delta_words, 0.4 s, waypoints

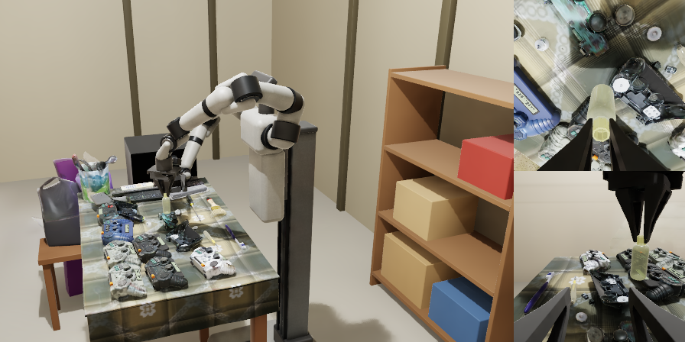R -300 704 1748, 34 -17 -93, -94 1 -34, 48. L -319 670 1612, -1 100 -1, 97 1 -24, 13. Base. Camera 830, 0 34 94, 100 0 0

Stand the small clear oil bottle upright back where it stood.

R up 2 away 10 tipaway 0 open 1 L left 69 down 17 near 22 tipleft 1 close 13 B500500500
